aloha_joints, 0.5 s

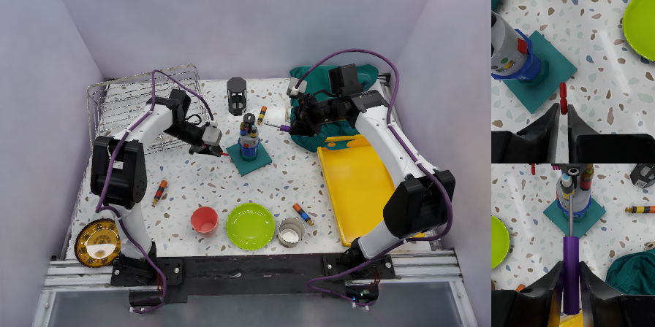R joints 13 90 83 -47 -43 -43, 345 -118 228, 26 77 -59, 95 -32 -1, 17. L joints -14 110 85 -61 56 97, 335 96 120, -17 -81 -55, -94 31 -16, 7. Camera -178 23 961, 49 -1 -87, -3 -100 0
[-0.240, 1.929, 1.478, -1.066, 0.984, 1.701, 0.08, 0.230, 1.570, 1.456, -0.822, -0.748, -0.752, 0.20]

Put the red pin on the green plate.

[-0.231, 1.838, 1.136, -0.850, 0.946, 1.644, 0.00, 0.230, 1.570, 1.456, -0.822, -0.748, -0.752, 0.00]
